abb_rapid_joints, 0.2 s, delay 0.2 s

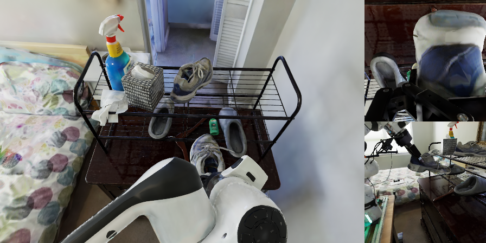R joints -65 -76 32 -160 61 102 -62, 360 -55 339, 53 10 -85, -13 99 3, 83. Camera 133 13 903, 60 5 -80, 11 -99 1
MoveAbsJ [-64.5,-76.2,31.9,-160.0,60.7,102.0,-62.3], vmax, fine, tool0;
g_MoveTo 83.4;

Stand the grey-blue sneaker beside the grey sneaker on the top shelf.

MoveAbsJ [-71.2,-76.9,27.8,-146.4,53.9,95.1,-45.8], vmax, fine, tool0;
g_MoveTo 43.7;
